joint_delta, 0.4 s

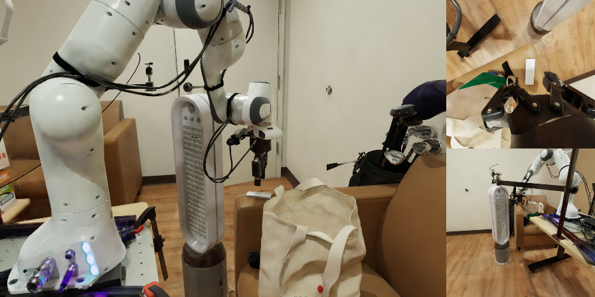R joints 14 38 15 -111 -17 147 76, 531 299 71, -1 0 -100, 59 81 -1, 65. Camera 118 -634 507, 27 92 -29, 95 -30 -3

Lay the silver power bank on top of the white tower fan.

R502505497502496506504499
